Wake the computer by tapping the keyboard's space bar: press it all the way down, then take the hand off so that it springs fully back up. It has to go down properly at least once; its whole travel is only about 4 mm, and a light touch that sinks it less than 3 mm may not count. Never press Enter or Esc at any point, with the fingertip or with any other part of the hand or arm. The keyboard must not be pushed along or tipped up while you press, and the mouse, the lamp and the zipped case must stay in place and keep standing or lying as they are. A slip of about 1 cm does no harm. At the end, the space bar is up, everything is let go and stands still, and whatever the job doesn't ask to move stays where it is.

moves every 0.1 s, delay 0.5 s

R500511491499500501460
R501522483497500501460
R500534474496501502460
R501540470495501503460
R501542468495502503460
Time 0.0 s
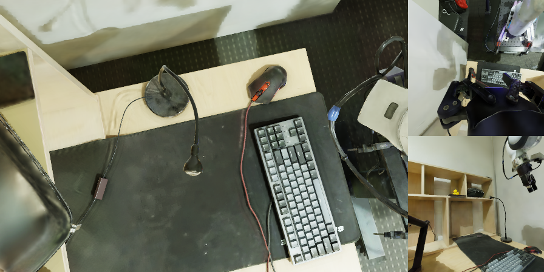C583 R577700284513594530531525409088e688637265

R502532475496501503460
R502532476496502503460
R501534476495502504467
R501538473495502504478
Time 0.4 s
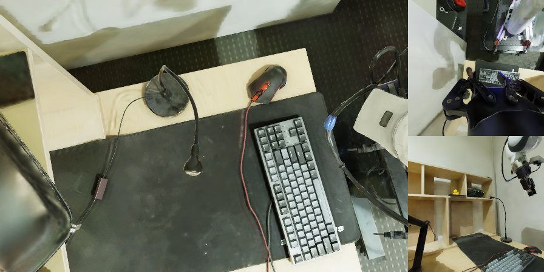C583 R577706280512595528532523408059e688637265

R502531478496502503488
R502533478496502503500
R500535477495502503500
R499540475495502504500
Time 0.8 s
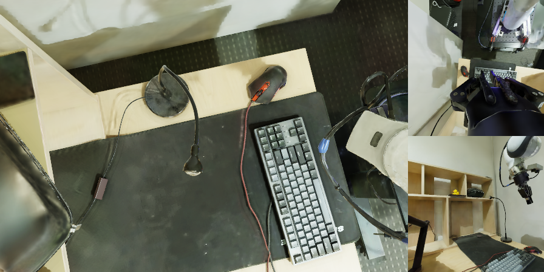C583 R576718272511596524531520407012e688637265

R499533479496501503500
R499535479496502502500
R499537479495502502500
R498542477495502503500
